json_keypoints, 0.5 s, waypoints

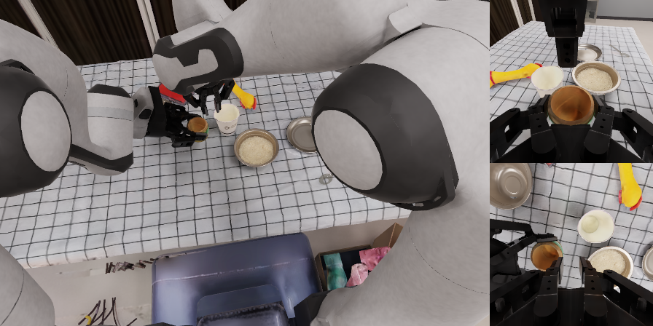R 538 -9 183, -1 0 -100, 17 -99 0, 24. L 527 33 120, 13 -84 -53, -99 -16 0, 55. Camera -7 -3 819, 49 -9 -87, -17 -98 0
{"right": {"points": [538.5, -8.6, 303.0, 534.1, 12.7, 182.9, 541.7, -30.4, 183.0]}, "left": {"points": [510.6, 133.5, 183.5, 489.7, 26.7, 120.5, 563.7, 38.6, 120.4]}}

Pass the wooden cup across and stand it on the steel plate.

{"right": {"points": [539.2, -8.2, 303.3, 534.8, 13.1, 183.3, 542.3, -30.0, 183.4]}, "left": {"points": [519.9, 109.3, 185.4, 519.4, 5.6, 122.5, 553.9, 11.4, 122.4]}}
